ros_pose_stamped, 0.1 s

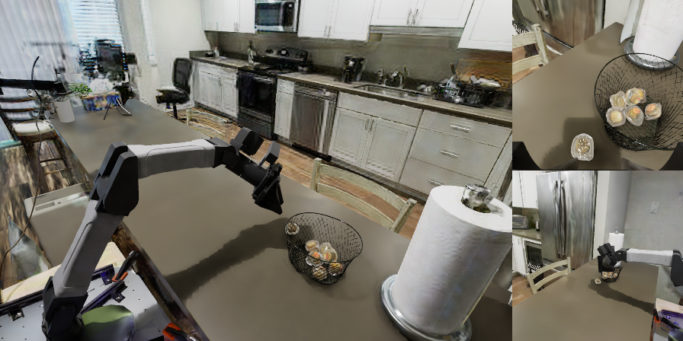R 550 -119 119, 53 -68 -51, -77 -63 4, 48. Camera 74 -534 578, 59 65 -48, 75 -66 3
pose: {position: {x: 0.5501, y: -0.1191, z: 0.1191}, orientation: {x: 0.790, y: -0.362, z: 0.439, w: 0.229}}
gripper: {position: 0.0481}

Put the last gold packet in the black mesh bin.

pose: {position: {x: 0.5476, y: -0.0961, z: 0.1245}, orientation: {x: 0.758, y: -0.384, z: 0.471, w: 0.238}}
